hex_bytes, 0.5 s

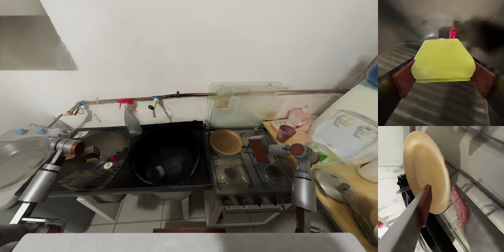R 358 660 523, -38 71 59, 39 70 -60, 27. L -641 725 495, -14 92 37, 94 0 35, 59. Base. Camera 753, 0 66 75, 100 0 0

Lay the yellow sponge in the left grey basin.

76D8AB8DC809824803AEF8356F6A937FA8058065C4800800800
